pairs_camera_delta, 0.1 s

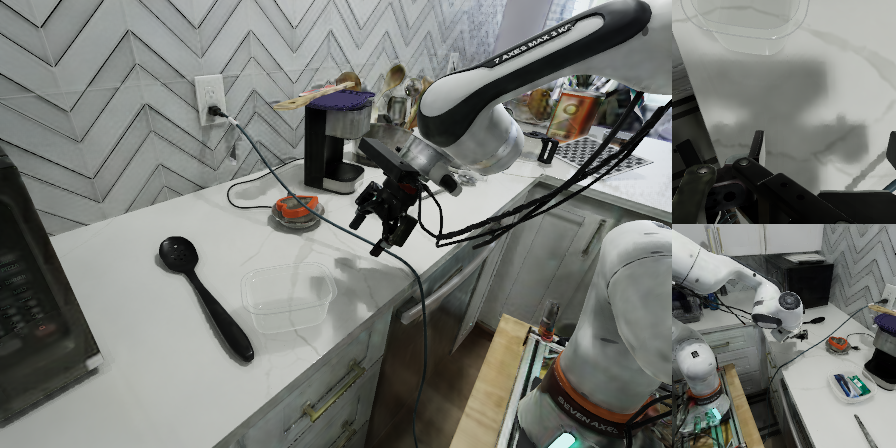R 50 35 680, -56 78 27, -39 -54 74, 88. Camera 477, 6 -84 -54

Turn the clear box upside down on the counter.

position x=-25 y=+55 z=-58 rotation rx=-6.8 ry=-4.7 rz=+13.2 grip=-1
